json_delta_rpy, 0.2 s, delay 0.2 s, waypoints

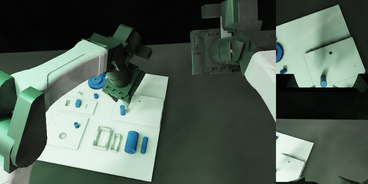R 330 -248 215, 72 1 -69, 0 -100 -2, 70. L 351 -21 83, 29 -23 -93, -61 -79 0, 36. Camera -121 -8 717, 62 -8 -78, -13 -99 0

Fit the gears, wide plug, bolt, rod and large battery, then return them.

{"right": {"position": {"x": 0.2, "y": 0.0, "z": 0.1}, "rotation": {"roll": 0.1, "pitch": 0.0, "yaw": -0.4}}, "left": {"position": {"x": 0.2, "y": 0.6, "z": -4.6}, "rotation": {"roll": 0.1, "pitch": 0.0, "yaw": 0.1}, "grip": 0.49}}
